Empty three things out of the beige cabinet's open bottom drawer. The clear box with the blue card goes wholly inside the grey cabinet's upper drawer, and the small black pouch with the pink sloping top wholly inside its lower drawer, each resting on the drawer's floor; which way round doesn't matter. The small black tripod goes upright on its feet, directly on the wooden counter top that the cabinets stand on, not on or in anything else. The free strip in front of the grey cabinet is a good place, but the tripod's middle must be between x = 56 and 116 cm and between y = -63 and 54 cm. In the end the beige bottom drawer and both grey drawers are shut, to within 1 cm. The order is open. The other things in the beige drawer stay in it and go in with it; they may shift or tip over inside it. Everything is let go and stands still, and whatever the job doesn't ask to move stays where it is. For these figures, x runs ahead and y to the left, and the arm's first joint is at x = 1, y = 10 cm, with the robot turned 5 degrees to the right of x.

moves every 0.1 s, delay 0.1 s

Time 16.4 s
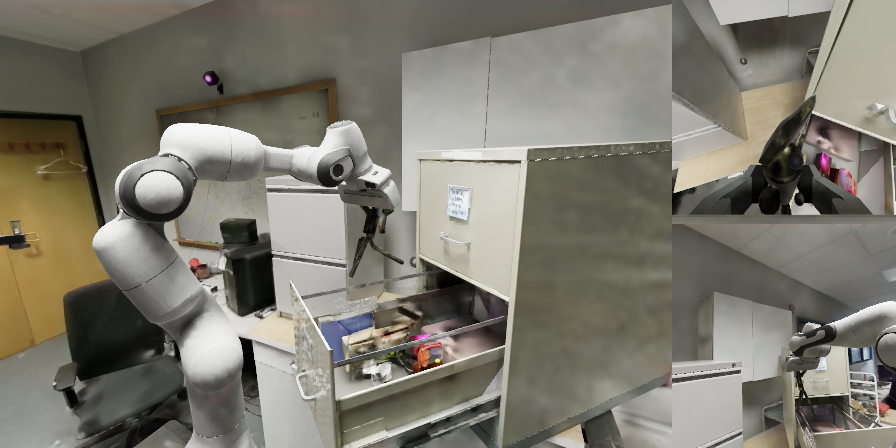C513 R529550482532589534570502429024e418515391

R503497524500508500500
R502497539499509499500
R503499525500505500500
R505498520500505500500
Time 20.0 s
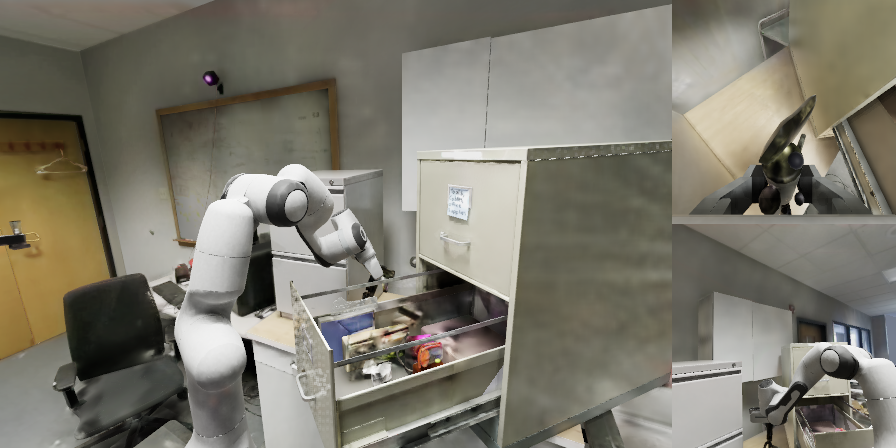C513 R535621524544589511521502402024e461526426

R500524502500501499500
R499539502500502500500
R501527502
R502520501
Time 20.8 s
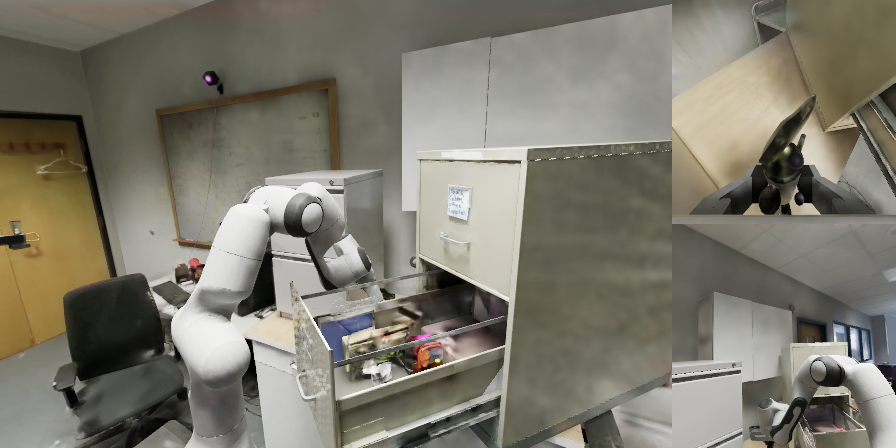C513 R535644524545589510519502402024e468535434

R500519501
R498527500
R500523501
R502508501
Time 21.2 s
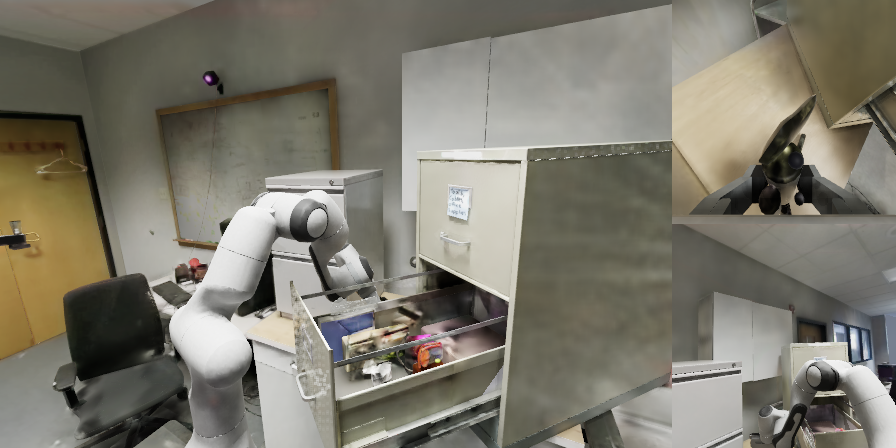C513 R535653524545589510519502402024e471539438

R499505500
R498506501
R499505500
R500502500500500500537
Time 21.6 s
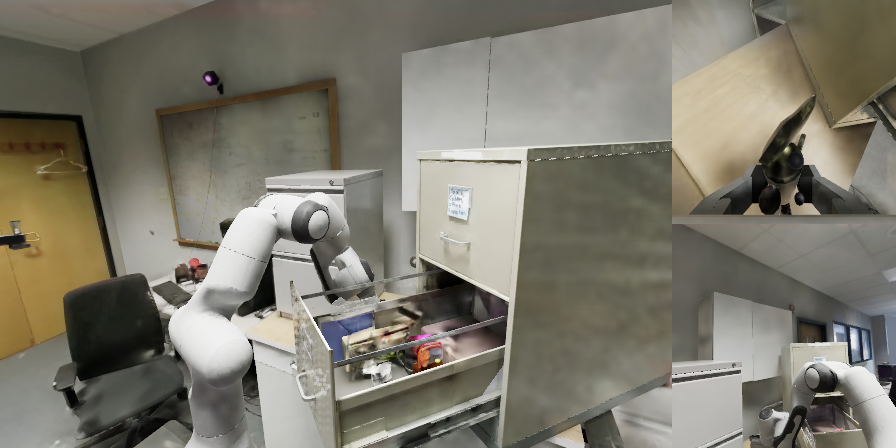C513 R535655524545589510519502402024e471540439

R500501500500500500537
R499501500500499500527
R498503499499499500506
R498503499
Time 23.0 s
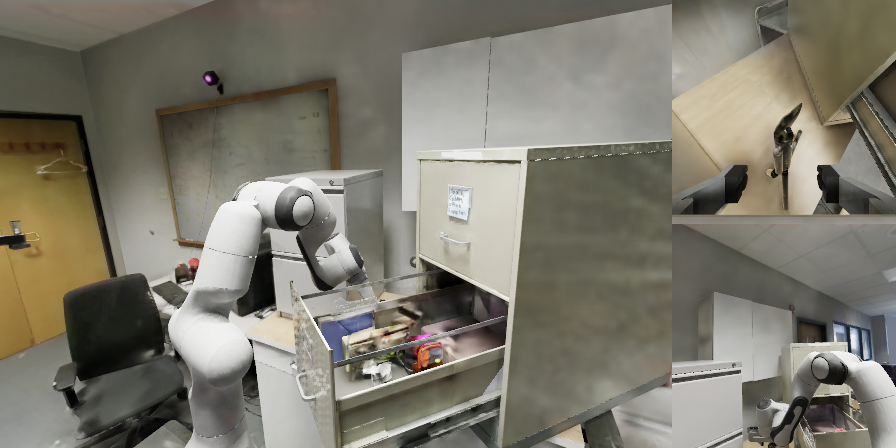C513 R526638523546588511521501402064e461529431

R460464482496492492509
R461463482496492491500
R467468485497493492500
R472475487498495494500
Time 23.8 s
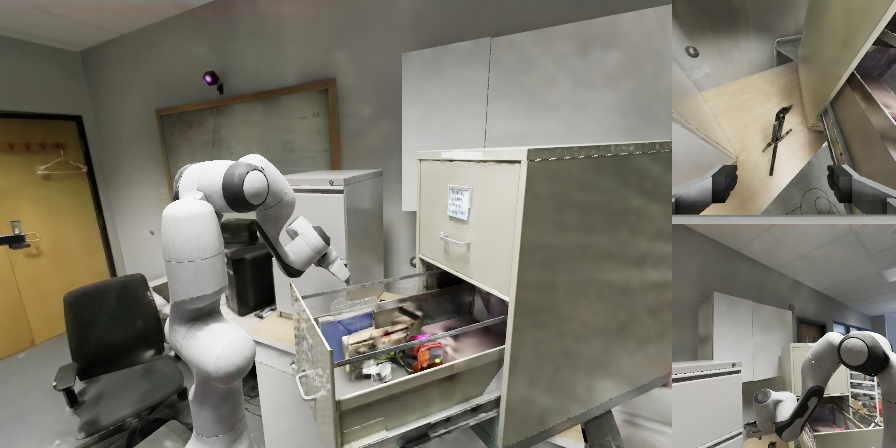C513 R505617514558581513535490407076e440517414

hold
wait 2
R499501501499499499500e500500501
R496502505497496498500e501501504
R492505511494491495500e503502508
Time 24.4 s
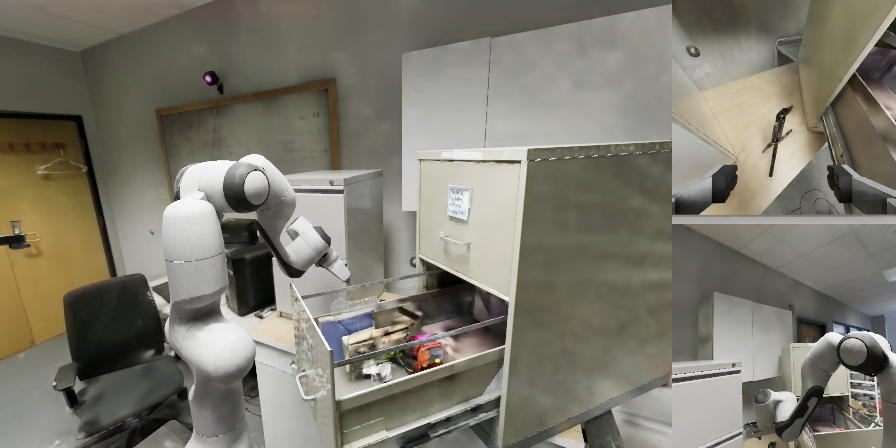C513 R505617514558580514537489408076e441517415

R488507519492486492500e504504513
R485510524490483489500e504506517
R482511528489480487500e503507521
R479510532488477484500e500508523
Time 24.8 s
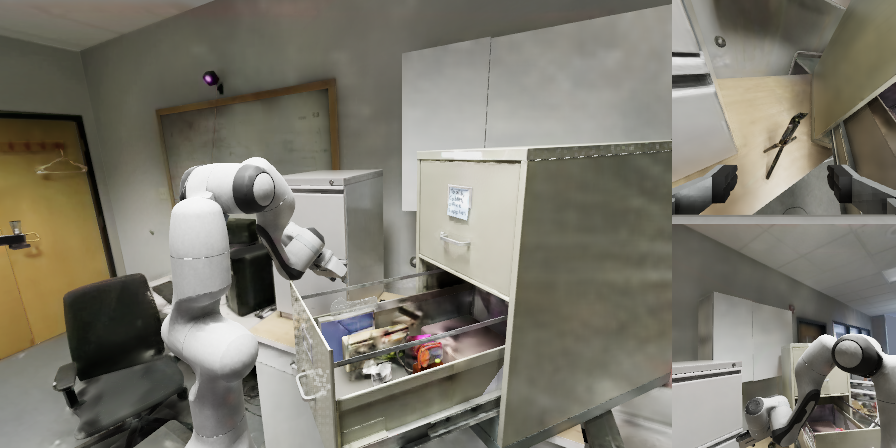C513 R499621522564574518554471421076e442519420

R476510535488475482500e497509525
R472510538488474479500e495511528
R468509542488472477500e491512529
R464508545489471476500e487514529
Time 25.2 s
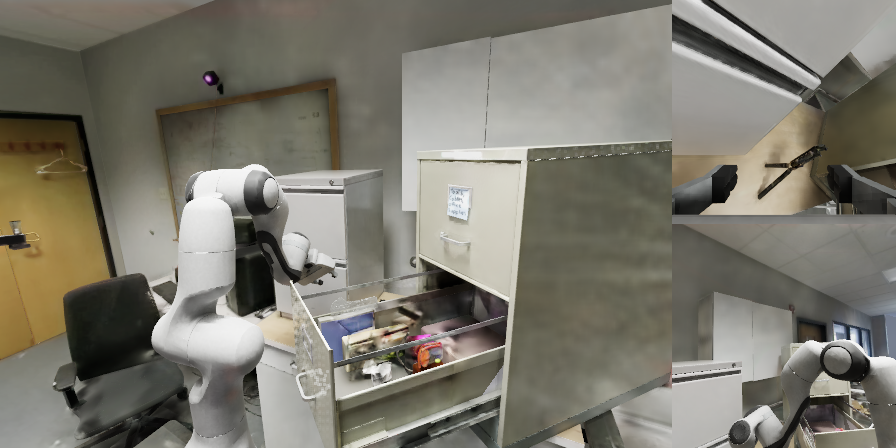C513 R487625538574559532567441455076e440522431

R459506545491471475500e483514528
R455505544493471475500e480515526
R450504542494472475500e478515524
R449502540496473476500e477515521
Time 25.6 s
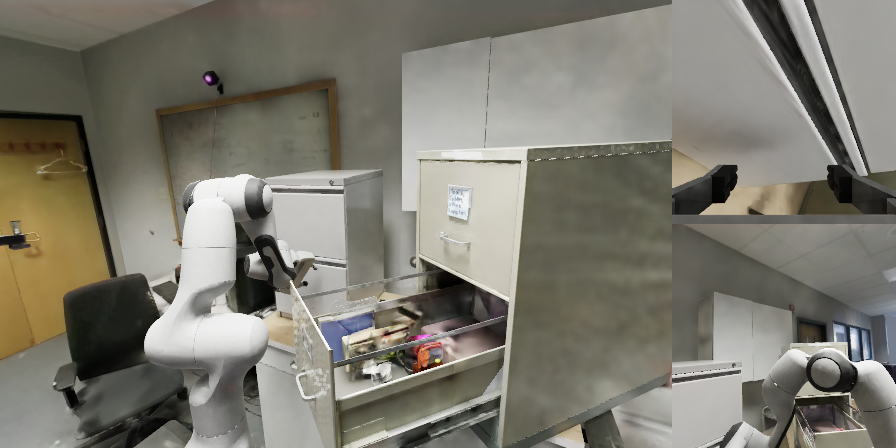C513 R468627556572538559552415492076e433528442

R448501536498475477500e476514518
R449501530499477479500e476513515
R453501524499481482500e478512511
R461500519500484485500e482510508
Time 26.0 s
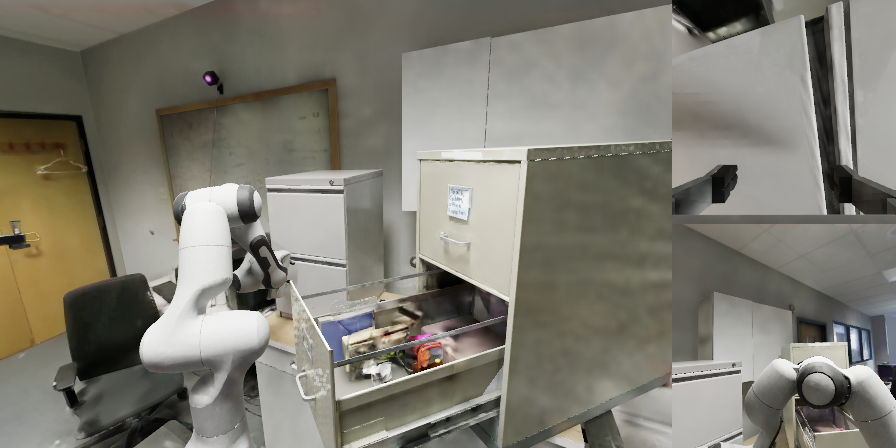C513 R445628570555519581520403510076e424534449

R472500514501489489500e487507506
R485500508501494494500e492504503
R495500503e497502501
hold
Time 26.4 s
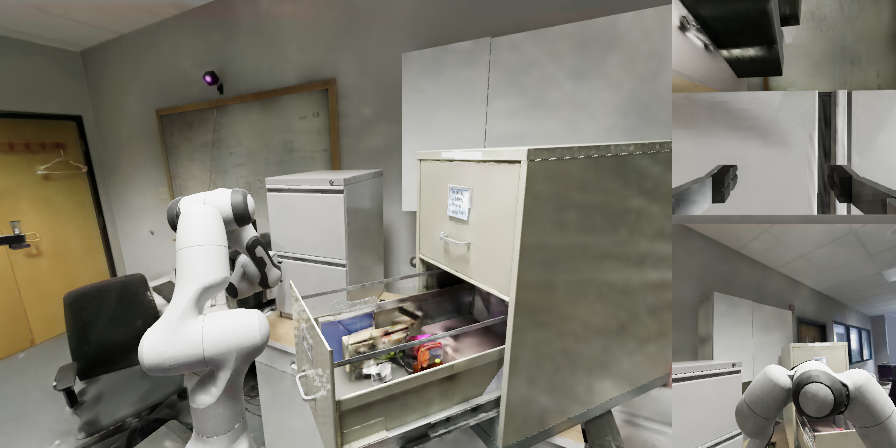C513 R434628575545512588506401511076e419536451

hold
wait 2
R505500509
R510501519
R510502520
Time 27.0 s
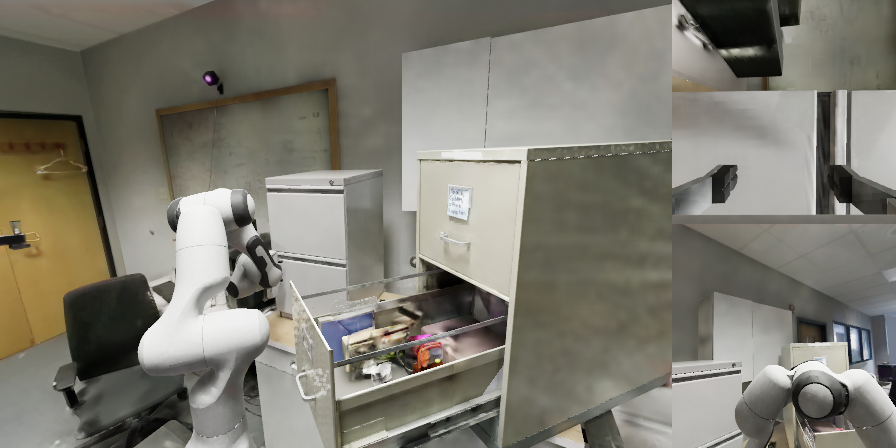C513 R435628577545512588505401511076e419537452

R507502514
R502500507
R502500507
R503502507
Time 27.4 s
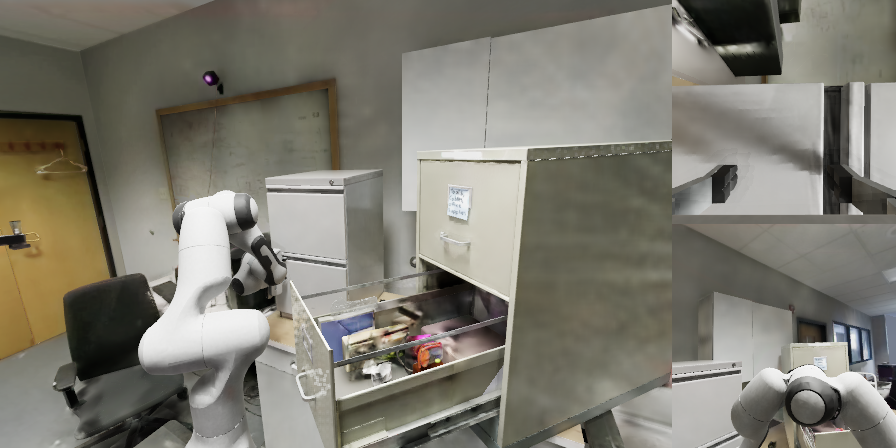C513 R438628582545512588505401511076e420540455

R503502506
R502503504
R501504504
R500506503
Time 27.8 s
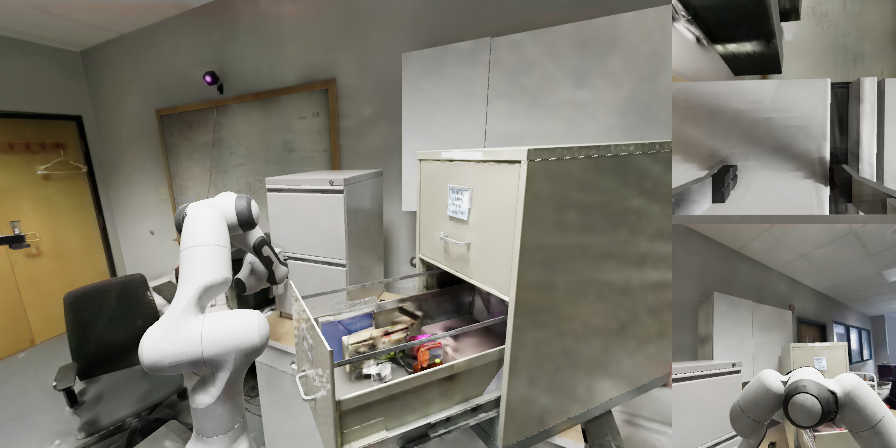C513 R439629584545512588505401511076e420541456

R500508501
R500510500
R500511500
R500511498
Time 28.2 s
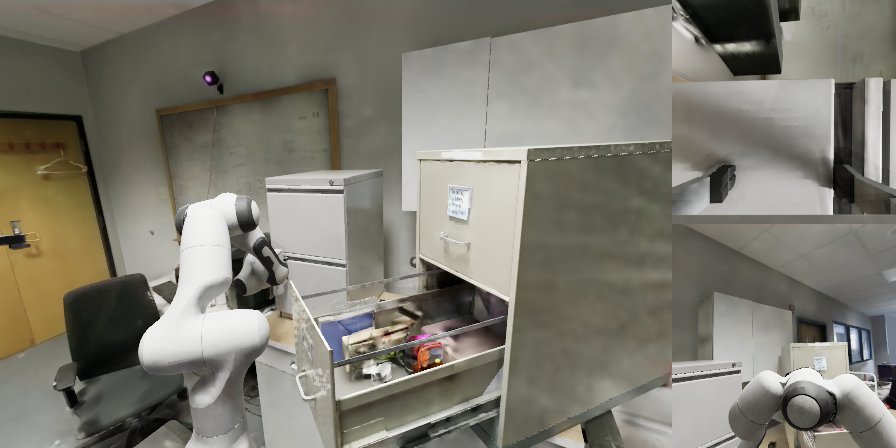C513 R439629584545511588505401510079e420542457

R499511497
R497511493
R495511490
R492511484
R490511480
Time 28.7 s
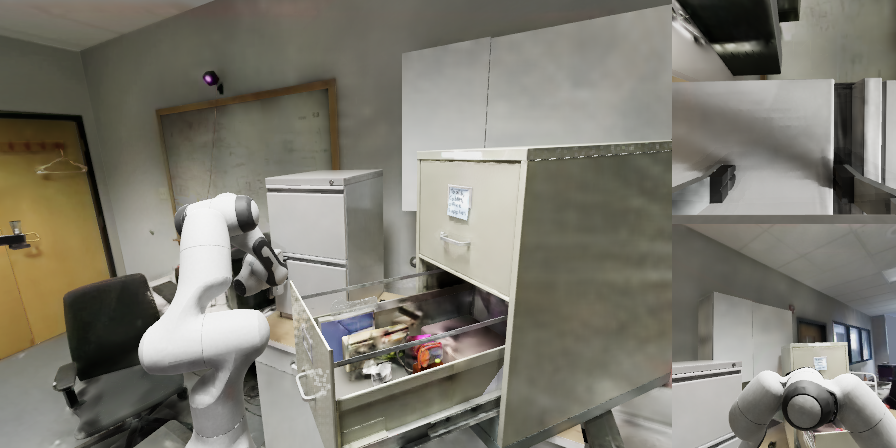C513 R439629583545511589505401510079e419541456

R488511476
R487511474
R485511470
R484511468
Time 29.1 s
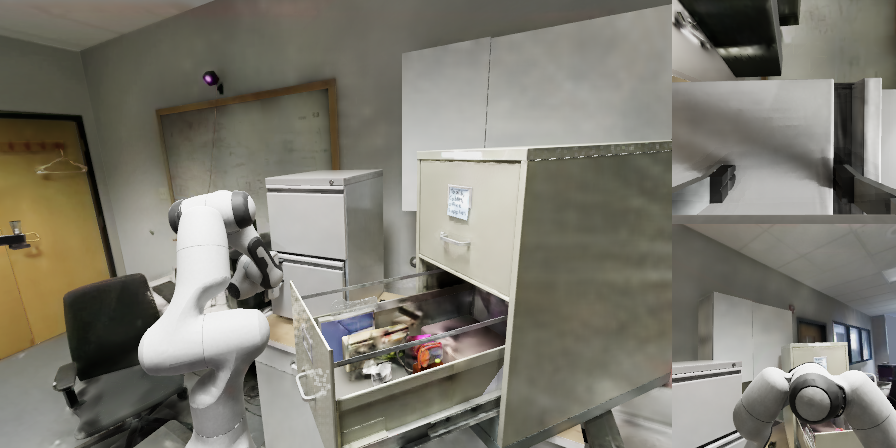C513 R435629576545511589505401510079e418537452

R482511465
R481511463
R481511462
R481511462
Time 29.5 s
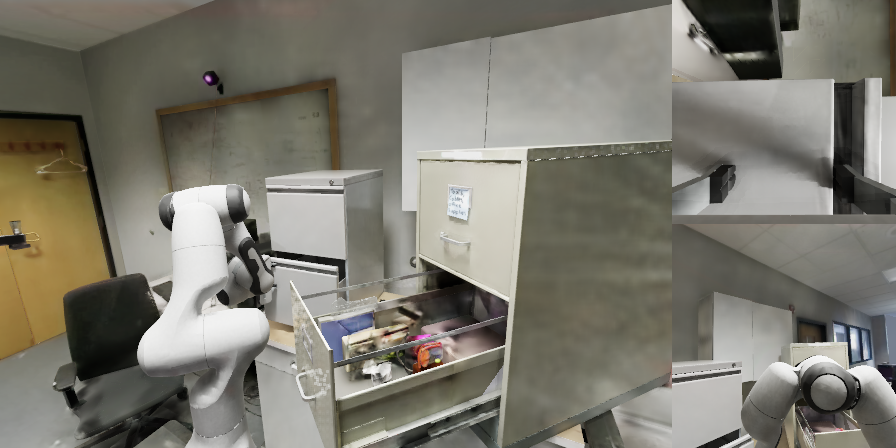C513 R429629564545511589505401510079e417532445

R481512463
R481512463
R481512462
R480512462
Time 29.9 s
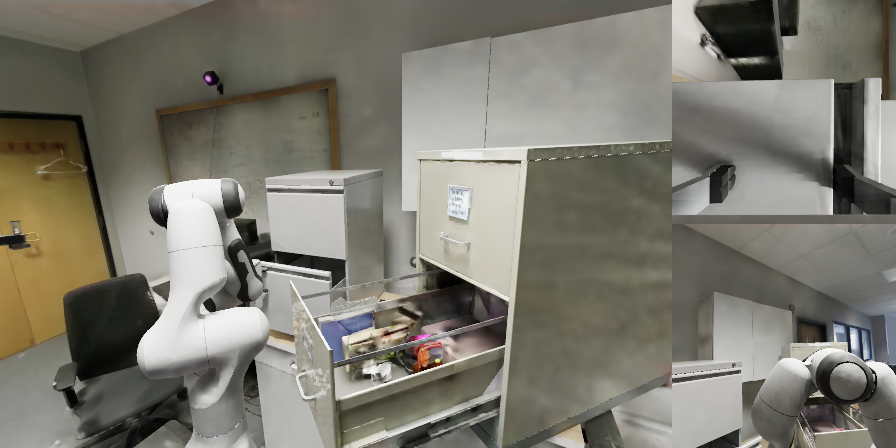C513 R422629551545510588505401509079e416527438

R480512462
R480512462
R480512462
R480512462
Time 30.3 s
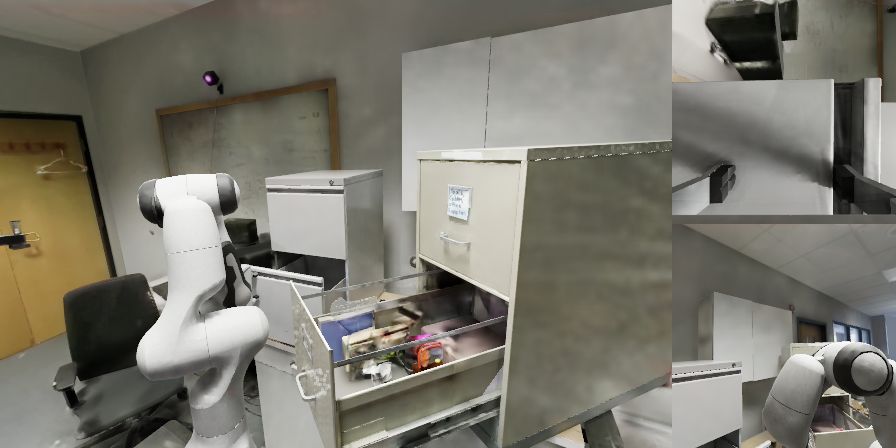C513 R416629538546510588505401509079e415524432

R482512466
R483512469
R486511475
R488510479
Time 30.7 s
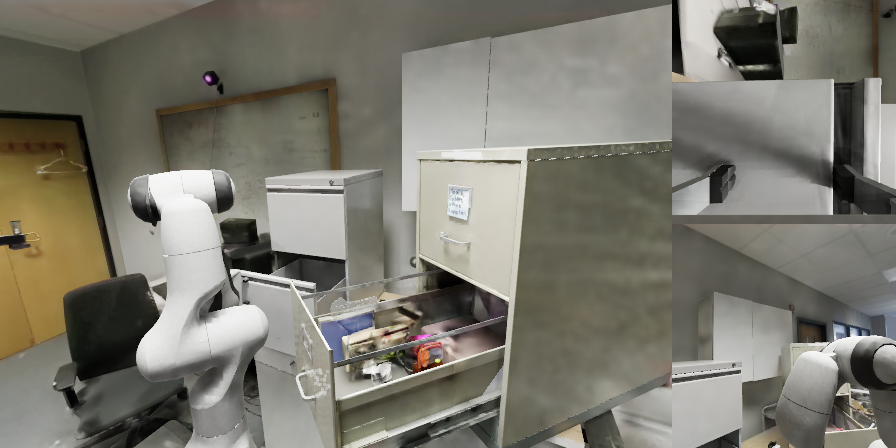C513 R410629527546510588505400509079e414521426

R491509484
R493508488
R494508491
R495507493
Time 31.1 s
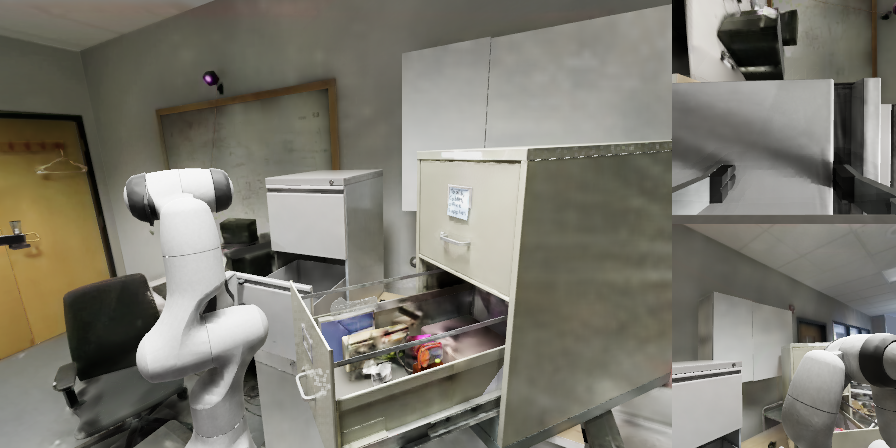C513 R408629522546510588505401509079e414520424

R496503495
R497500496
R494499491
R493499487
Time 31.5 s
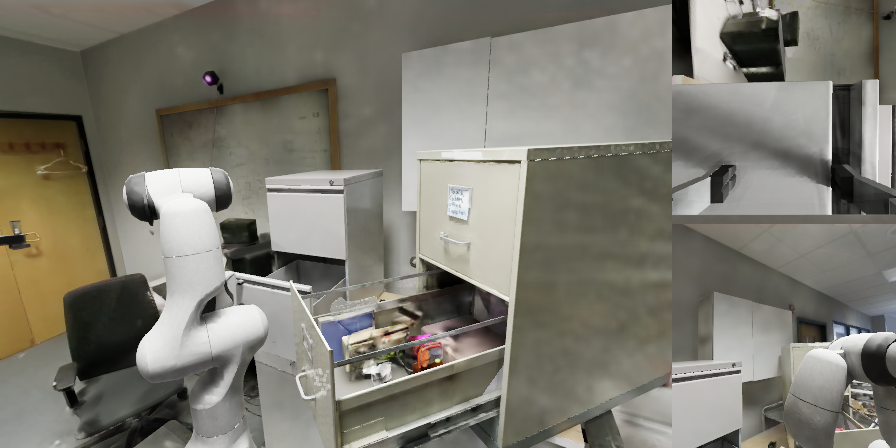C513 R407628521545512588506401511078e415520422

R494492480500502502500
R496484477501504503500
R508471481501508508500
R518464487501512512500
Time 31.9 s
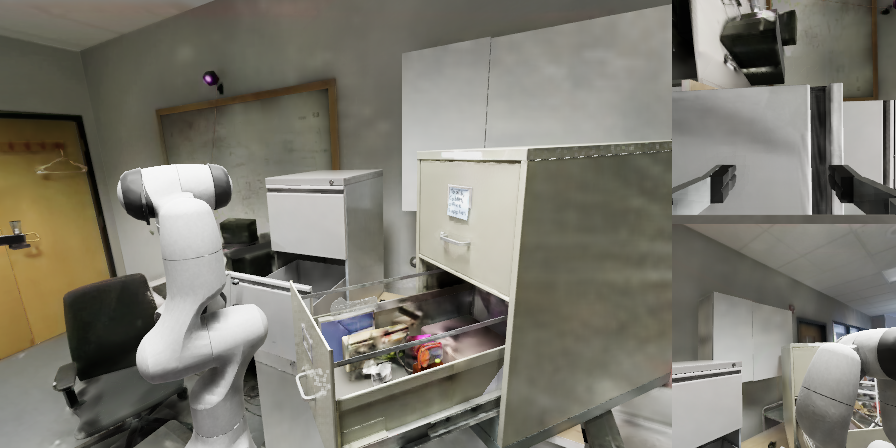C513 R405624514548514587511401510078e418517415

R527461491501514513500
R529463489500513512500
R535469485500512512500
R539469484501512513500
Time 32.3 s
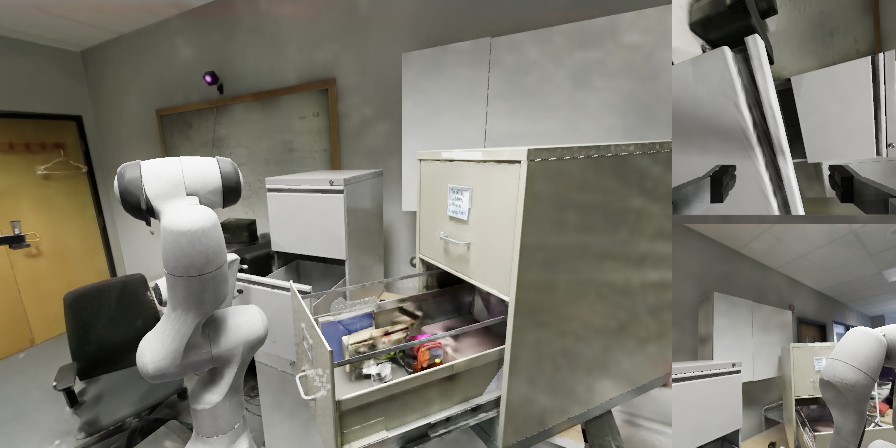C513 R416608510560522577530405504078e430514397

R543471482501512512500
R543473481500512512500
R544474482500512512500
R544473483501511512500
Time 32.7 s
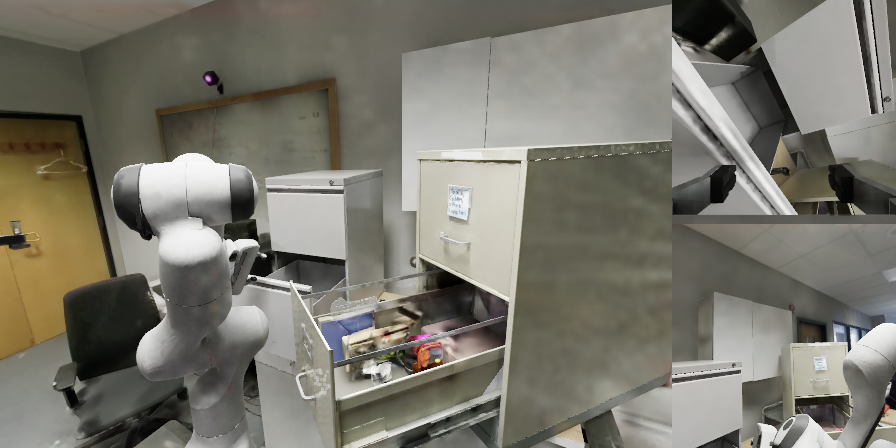C513 R434596503568533565548412494078e441517377

R543473482501511512500
R543474482500511512500
R543473482500511512500
R543473483500511512500
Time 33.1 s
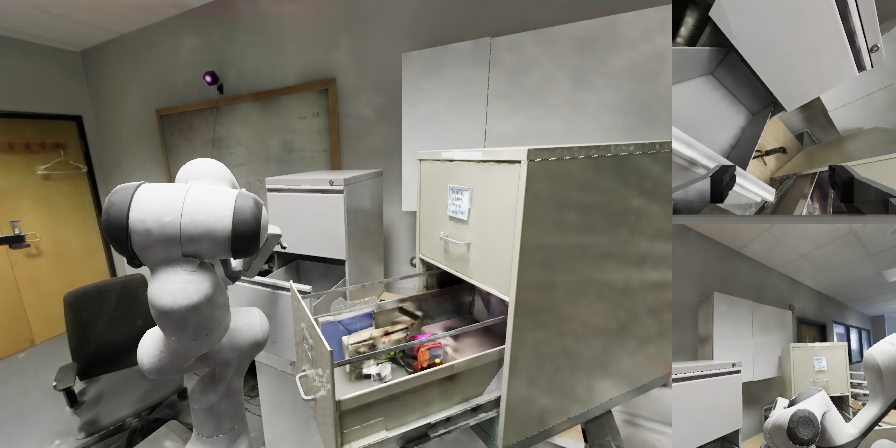C513 R453584495571544554561422483078e448525359

R543473483500512512500
R542473483501512512500
R542474483501511512500
R543474483500511512500
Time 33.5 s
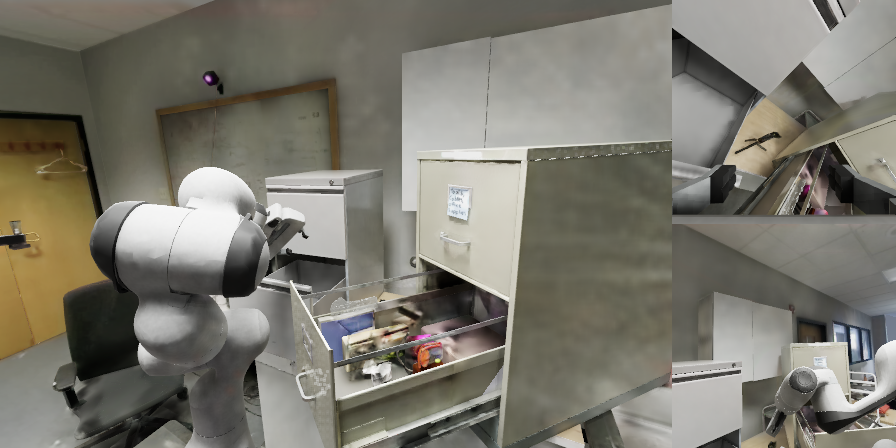C513 R471572488571556543570435470078e451531349

R536477485500509510500
R528481489500508508500
R513493495500504504500
R504499498
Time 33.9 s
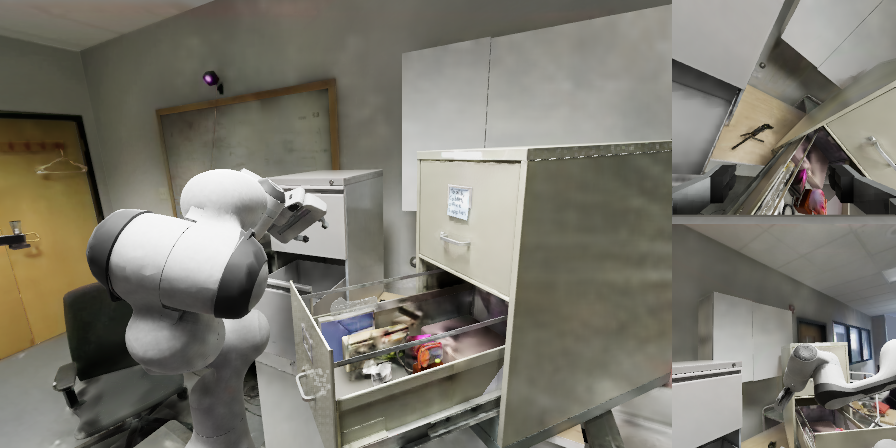C513 R485563483568564535573444460078e451534345

R497503501
hold
hold
hold
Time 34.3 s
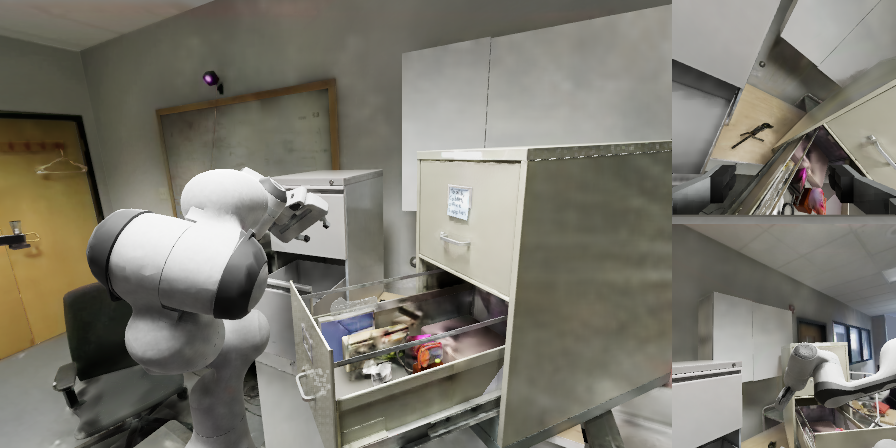C513 R485563483568565535573445460078e451534346

hold
R503500500500501502500e502499502
R513501500500503505500e506500503
R527504500501505510500e513500506
R540507501502506514500e519501508
R551512499502508517500e523502510
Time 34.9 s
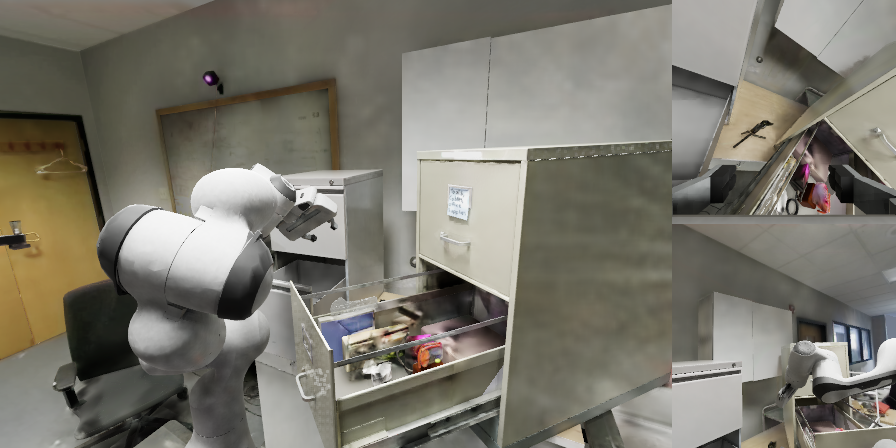C513 R493564482563571532576453455078e454534347

R561518496502511519500e525502512
R568525492502513520500e526503513
R572532487502514519500e527505513
R574538479501515518500e525506513
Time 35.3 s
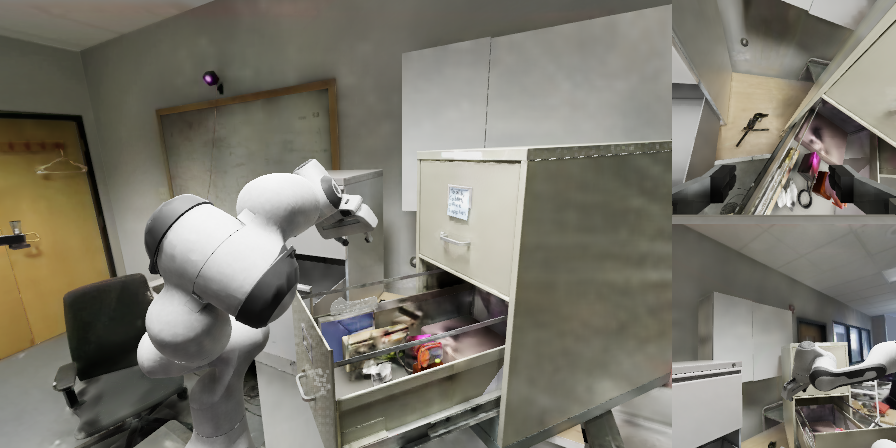C513 R519573479547585524575476439078e464536351

R573543473500516517500e523506512
R569543469500516516500e521506513
R562542466499515513500e519505512
R553539465499513510500e515505510
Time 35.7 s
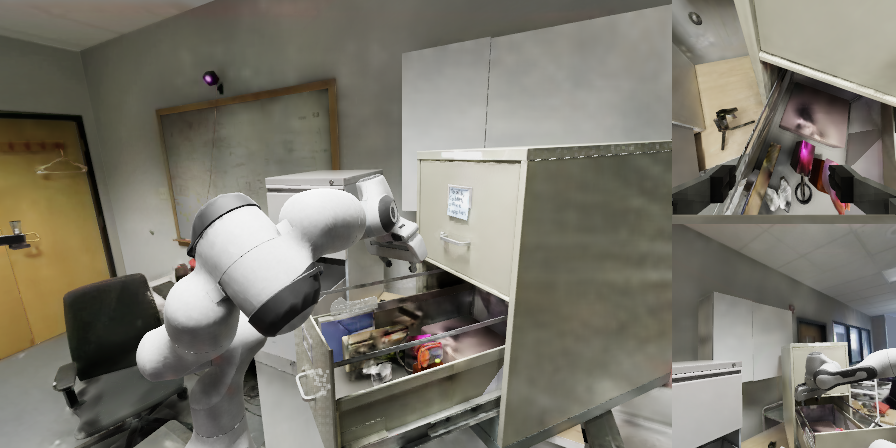C513 R549591466530594514562492422078e472538355

R542533468499511508500e511504508
R530524475499509506500e508502506
R517513485499505503500e505501505
R505504496e502500503
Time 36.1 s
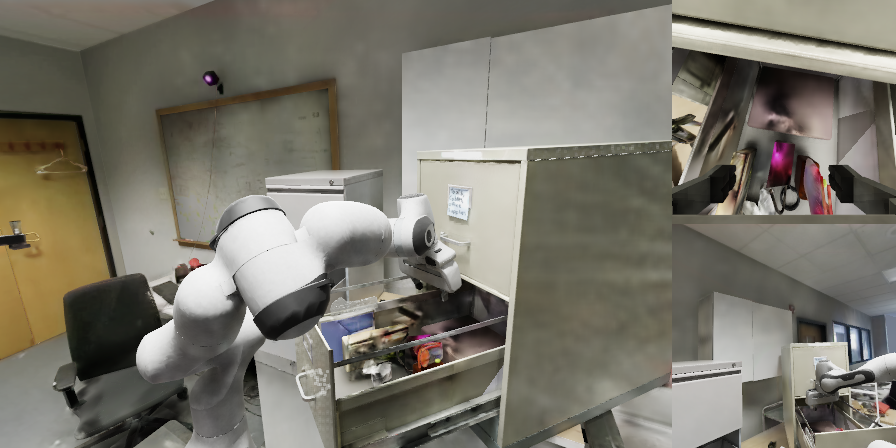C513 R565604453522597508549497413078e477540358

hold
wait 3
R502514500500501501500
R504527499500503502500
R505537501500504502500
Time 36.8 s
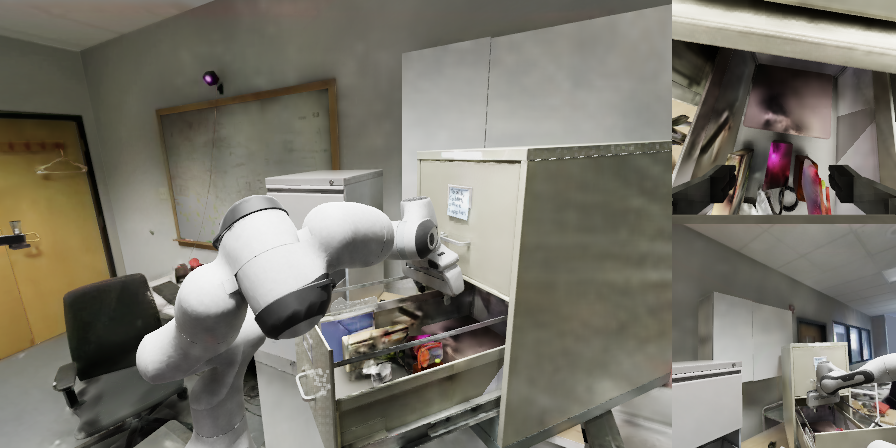C513 R566607452520598507547497412078e478541358

R506536502501504501500
R505533502501503501500
R505534501500503502500
R504535501500503502500
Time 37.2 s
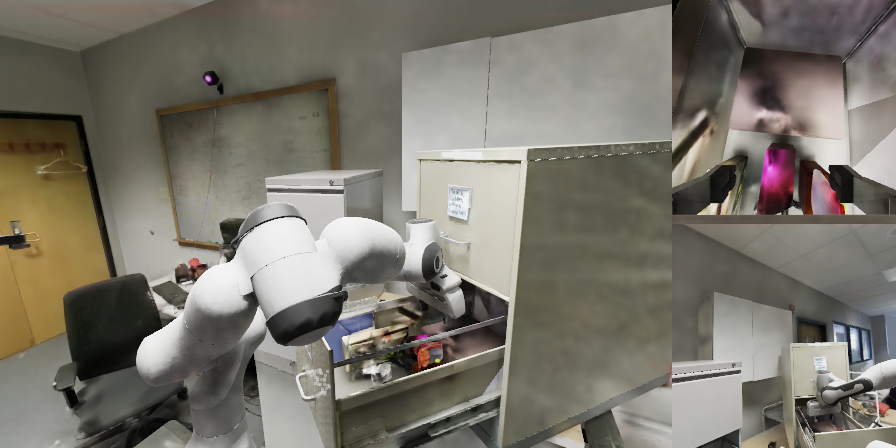C513 R568622452518598507542499409078e483545360

R505534503500503502500
R502533501499502505500
R500530500497500508500
R499525501497500508500
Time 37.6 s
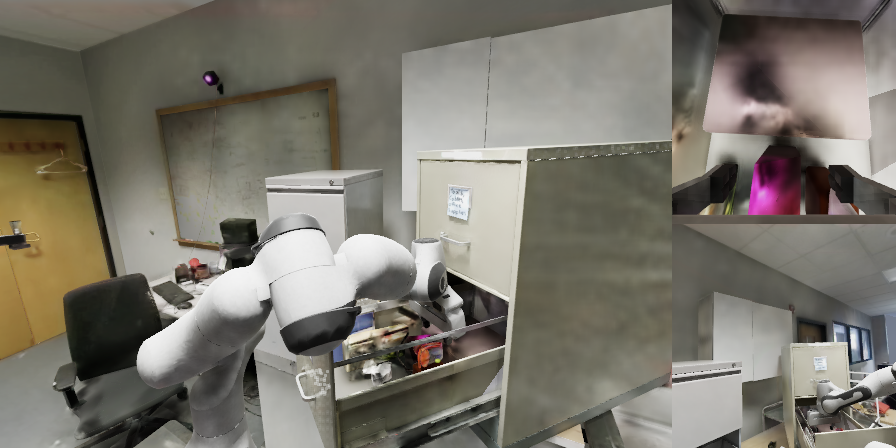C513 R568636452512599505539500408078e488550362

R499519501498500506500
R499511500499500503500
R498509499499500503500
R497509499
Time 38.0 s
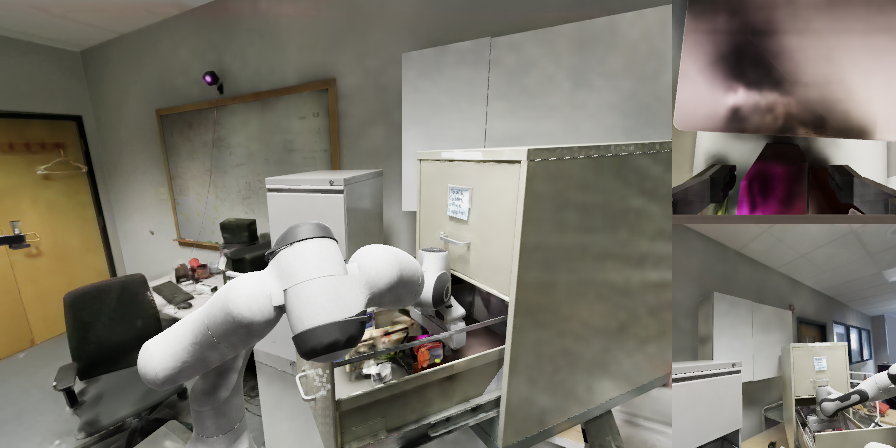C513 R568643451505600502539500408078e492554364

R496511500499500502500
R497509500500500502500
R498508500
R497508500500499501500
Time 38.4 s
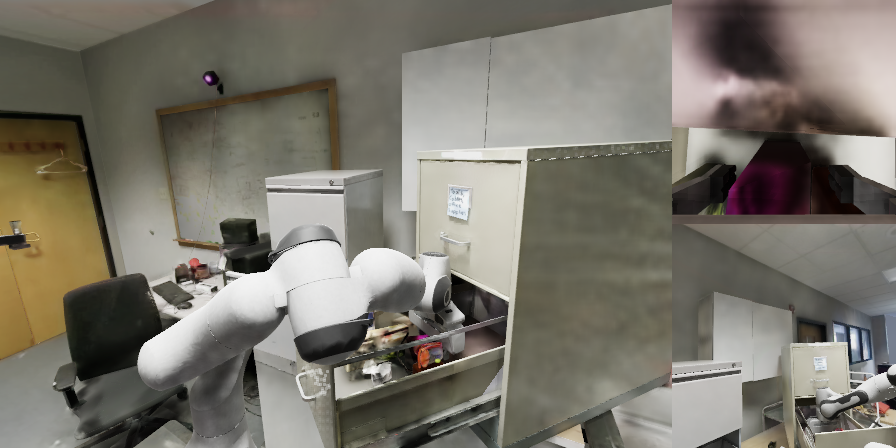C513 R566646451502600501539500408078e493555364

R497508500499499502500
R497507500
R499504500500500501494
R500502501500500500494
